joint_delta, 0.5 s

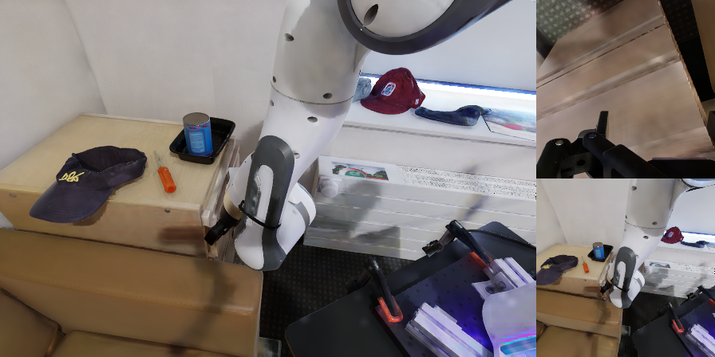R joints 34 64 -1 -114 5 203 -3, 516 313 -122, 36 17 -92, -50 87 -3, 89. Camera 62 429 478, 66 -36 -66, -43 -90 6

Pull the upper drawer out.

R446444474381476521470500
